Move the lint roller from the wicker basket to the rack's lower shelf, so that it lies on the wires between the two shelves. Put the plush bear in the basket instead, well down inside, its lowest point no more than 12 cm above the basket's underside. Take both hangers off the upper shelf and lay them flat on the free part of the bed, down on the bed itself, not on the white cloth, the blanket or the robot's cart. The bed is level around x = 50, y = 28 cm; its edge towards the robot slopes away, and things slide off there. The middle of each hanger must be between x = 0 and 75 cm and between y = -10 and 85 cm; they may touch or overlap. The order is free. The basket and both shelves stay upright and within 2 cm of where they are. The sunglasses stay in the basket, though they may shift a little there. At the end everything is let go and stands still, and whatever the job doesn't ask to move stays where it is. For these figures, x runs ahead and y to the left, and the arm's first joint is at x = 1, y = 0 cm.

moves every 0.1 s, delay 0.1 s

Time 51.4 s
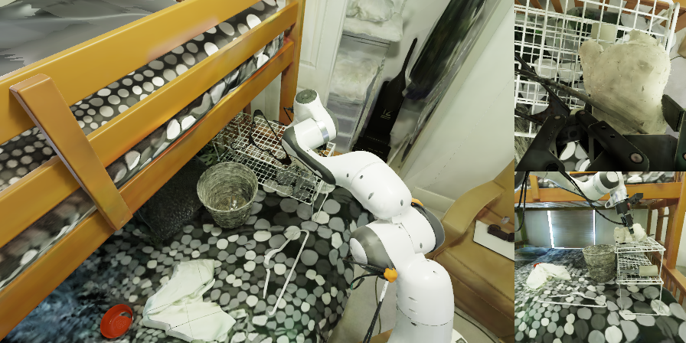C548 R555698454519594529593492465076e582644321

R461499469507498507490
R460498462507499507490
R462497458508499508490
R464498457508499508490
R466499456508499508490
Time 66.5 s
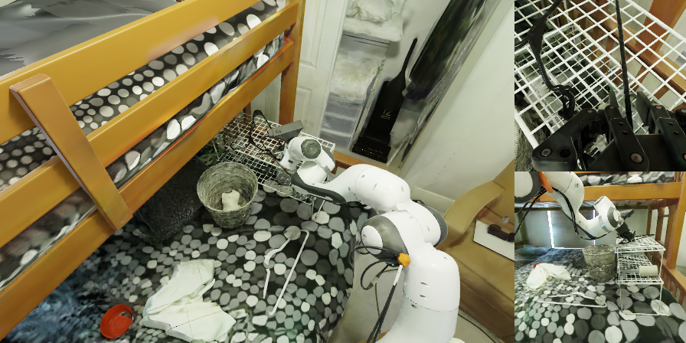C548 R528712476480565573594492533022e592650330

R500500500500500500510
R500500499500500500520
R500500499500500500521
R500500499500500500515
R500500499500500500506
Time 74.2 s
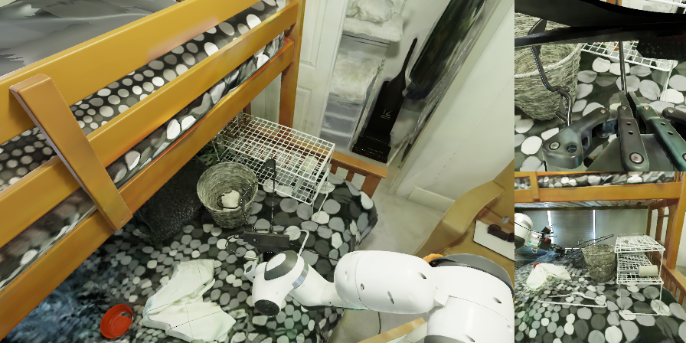C548 R513727375507541591600501491006e588623275

R487533469495503502494
R487535469494504502494
R486539466494505502494
R487534471495504501494
R485537471494504501494
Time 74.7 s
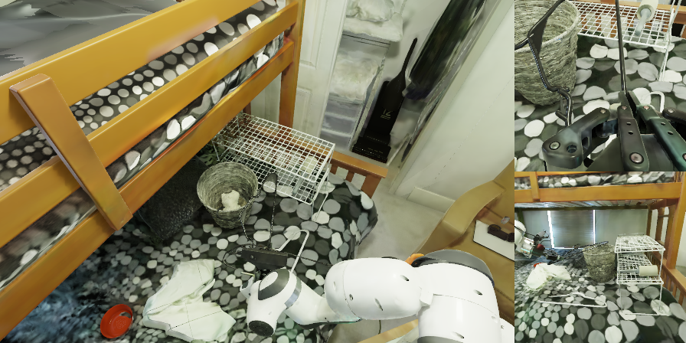C548 R511736364510543590599504487006e584624277

R484541472493505501494
R482545470492506502494
R482538476493505501494
R478542481491506501494
R475546486490508501494
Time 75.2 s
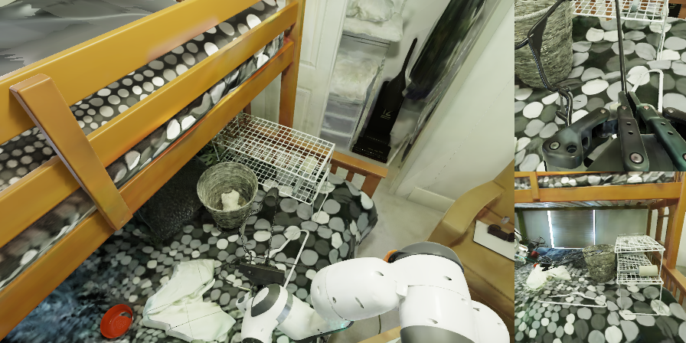C548 R510748355513546588598506483006e578626283

R473552487488509501494
R475546490490508500494
R474548495489508499494
R472550500488509499494
R470554503486510499494
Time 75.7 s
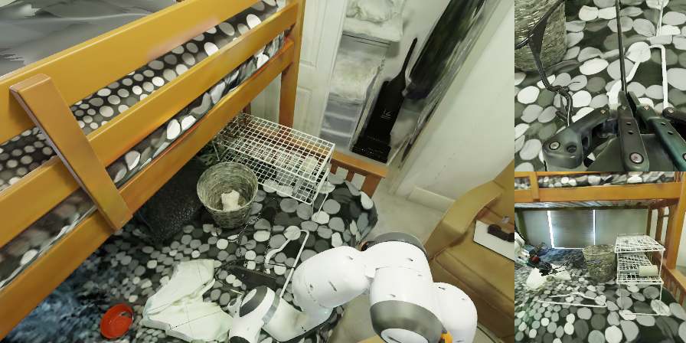C548 R505760352518553583597506475006e569633292

R474546504488509499494
R474548506488509498494
R473550508487509498494
R471553510486509497494
R475544507488507497494
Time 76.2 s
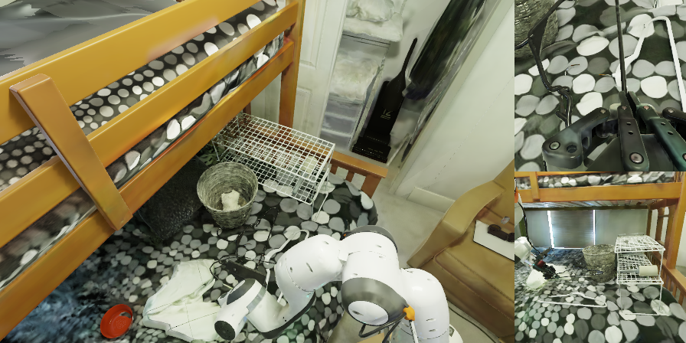C548 R498773355525562574593505464006e560642303

R476545507489506496494
R478543505489505496494
R480538503490504496494e476534513
R482536501492503496494e477531510
R483534499493501497494
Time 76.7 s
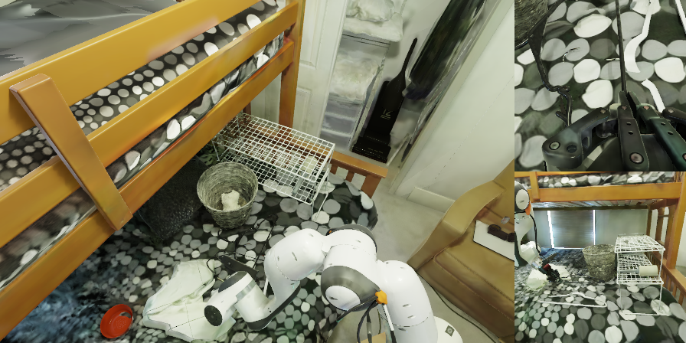C548 R494784360531567567590501457006e554652310

R484531497494500497494
R486528496494499497494
R487525497495499498494
R488523497495499498494
R488522498496499498494
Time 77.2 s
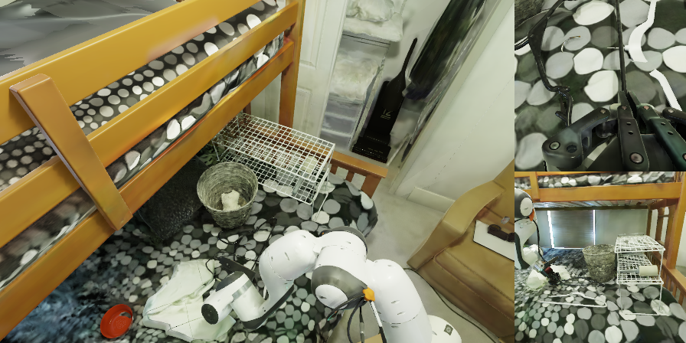C548 R492791360533568565589500455006e551657312

R487522498496499498494
R487522498496498498494
R488520498496498498494
R489518498497498498524
R489515498497498498524
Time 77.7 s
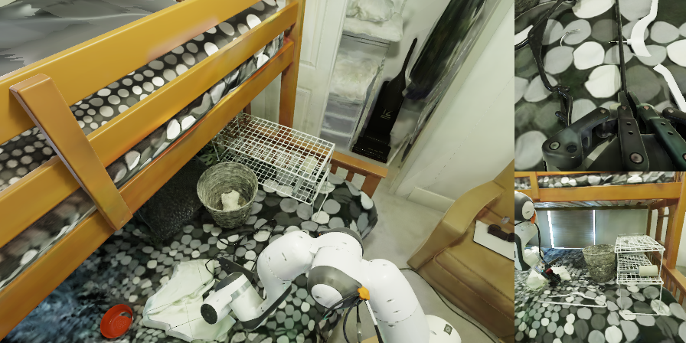C548 R491794360534569565589499455006e549660313

R489513498497498499523
R489512498497498499513
R490512498497498498500
R491512497497498498500
R494510497497499499500
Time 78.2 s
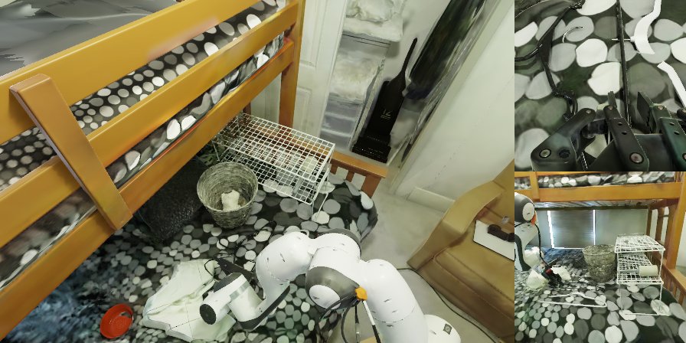C548 R490795360534568565590498456030e548661313

R497507498
R499503499
hold
R501498499
R502498499
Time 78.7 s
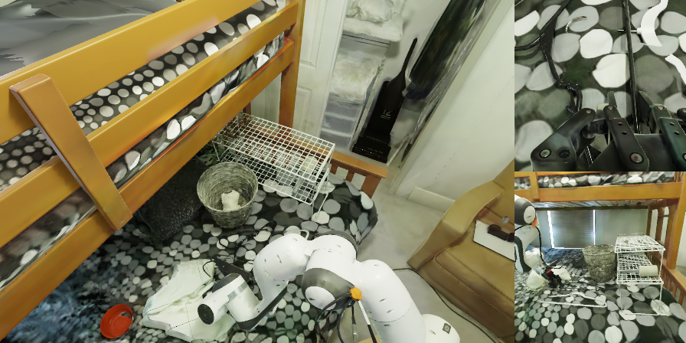C548 R488798360534570563590496456030e547664313

R502498499
R502497499
R502497499
R502497499
R502497499
R502497499
R502497499
R502498499
R502498499
R502499499
hold
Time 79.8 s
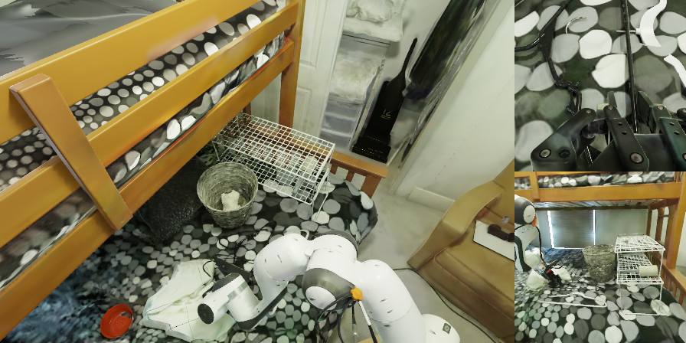C548 R488798360534570563590496456030e547663313

hold
hold
R498489497
R495478493
R494464489
R494454488
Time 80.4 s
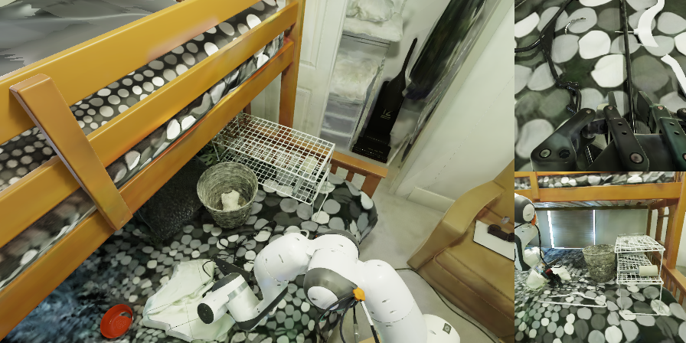C548 R488795358533571562590497456030e548661312

R497443490501499498523
R499435492501499498523
R502430494501499498540
R503427495502500498533
R505434496502500497537
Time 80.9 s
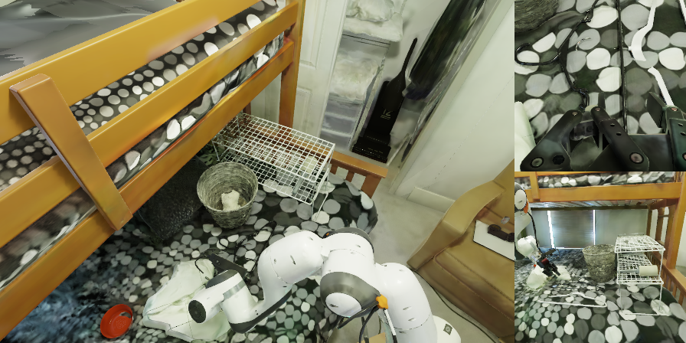C548 R484775354532572562590498456056e554650307

R505443496502500497527
R505464498501500497518
R505482499501500497508
R506494501
R505500501
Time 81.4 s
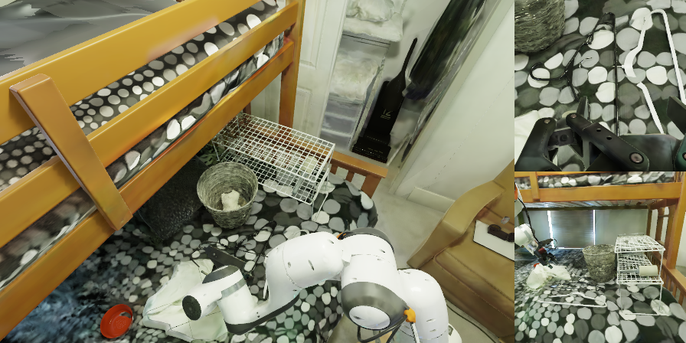C548 R484758353532571563590498457088e560641300

R504500501
R502499502
hold
hold
R498500501
